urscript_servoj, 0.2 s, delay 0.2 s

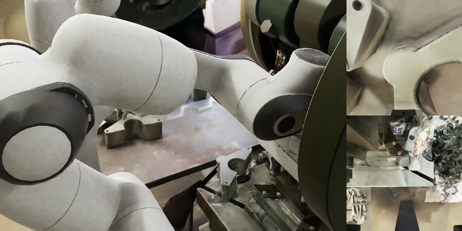R joints 0 -38 1 -158 1 120 46, 334 -226 310, 1 1 -100, -2 -100 -1, 78. L joints 75 -4 -33 -166 9 146 55, 203 437 99, -28 -8 -96, 41 -91 -4, 0. Camera -148 -672 906, 36 73 -58, 90 -45 -1
servoj([-0.0052, -0.6650, 0.0113, -2.7572, 0.0189, 2.1023, 0.7949]) # right
rq_move(0) # right
servoj([1.3059, -0.0779, -0.5729, -2.8885, 0.1637, 2.5500, 0.9536]) # left
rq_move(255) # left

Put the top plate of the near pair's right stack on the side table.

servoj([1.3095, -0.0546, -0.5723, -2.8804, 0.1807, 2.5570, 0.9384]) # left
